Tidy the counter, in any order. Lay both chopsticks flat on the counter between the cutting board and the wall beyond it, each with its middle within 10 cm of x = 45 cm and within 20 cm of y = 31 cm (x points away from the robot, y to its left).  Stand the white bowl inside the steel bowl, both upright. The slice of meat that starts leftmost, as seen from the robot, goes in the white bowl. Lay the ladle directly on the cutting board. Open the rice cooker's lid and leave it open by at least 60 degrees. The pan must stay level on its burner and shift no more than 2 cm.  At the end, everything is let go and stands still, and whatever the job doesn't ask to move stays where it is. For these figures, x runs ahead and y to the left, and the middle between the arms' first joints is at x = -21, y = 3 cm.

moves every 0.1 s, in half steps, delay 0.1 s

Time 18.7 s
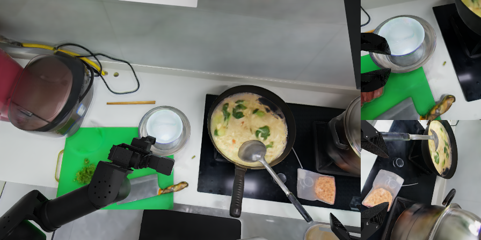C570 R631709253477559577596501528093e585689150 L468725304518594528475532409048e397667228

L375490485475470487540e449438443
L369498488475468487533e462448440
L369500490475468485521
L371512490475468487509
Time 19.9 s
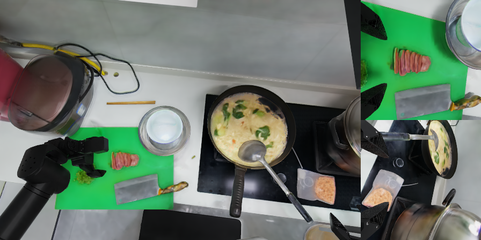C570 R631709253477559577596501528093e585689150 L427742296532595503514498401092e389661211

L498498504
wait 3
L506520504
L512540503500498502500
L518548497
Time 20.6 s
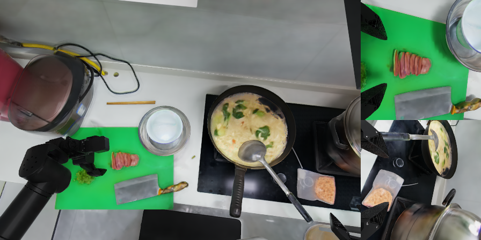C570 R631709253477559577596501528093e585689150 L427744297531595504515500401092e390662212

L518546497
L512536499
L510528499
L506514502500498500470
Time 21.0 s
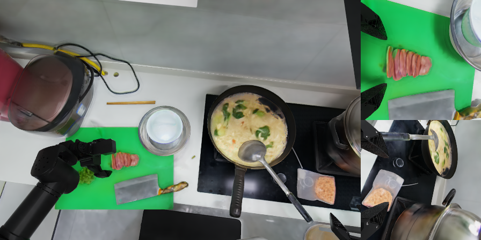C570 R631709253477559577596501528093e585689150 L430753297531595504515499401092e392666213

L504506500500498500470
L502500500500500500475
L502500500500500498489
L502502498500500500494
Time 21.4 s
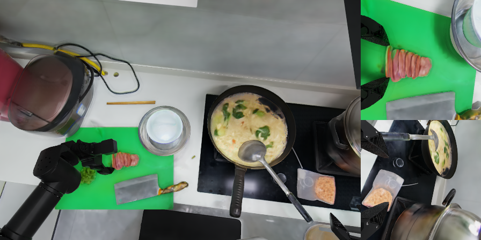C570 R631709253477559577596501528093e585689150 L430754297531595504516499401068e392667214

L500502498500500500495
L500502498500500500495
L496484496500500500505
L490466497
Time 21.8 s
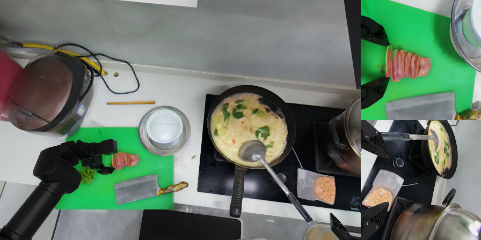C570 R631709253477559577596501528093e585689150 L430753297531595504516499401068e392666213

L486438501
L488422505
L496418506
L502418508
